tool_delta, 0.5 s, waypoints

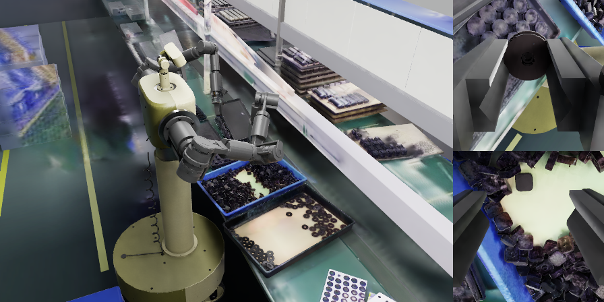R 123 1151 1633, -4 99 10, 18 10 -98, 48. L -40 1044 1886, 8 81 -59, -36 -52 -77, 23. Camera 1267, 0 56 83, 100 0 0

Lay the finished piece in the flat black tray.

R496491553490503496501 L377375495545460489496
